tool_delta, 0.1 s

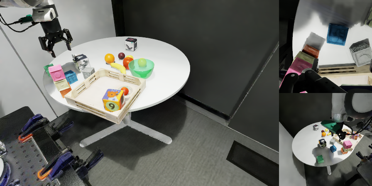R -395 310 667, -1 100 0, 52 0 86, 84. Camera 487, -1 66 76, 100 2 0

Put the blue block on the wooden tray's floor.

R523505551500499518500
